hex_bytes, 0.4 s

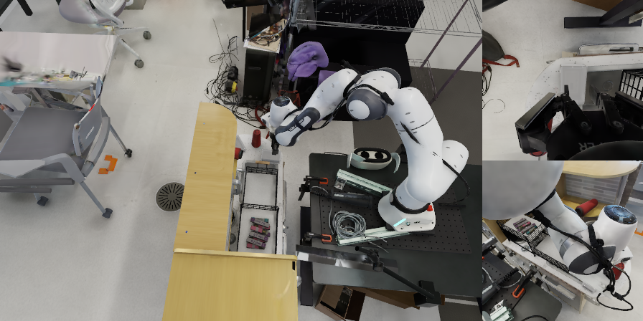R 167 1380 888, 1 100 -7, -11 -7 -99, 43. Camera 1469, 0 86 51, 100 0 0

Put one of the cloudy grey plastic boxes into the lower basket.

8047FC80D8067F17EF83C
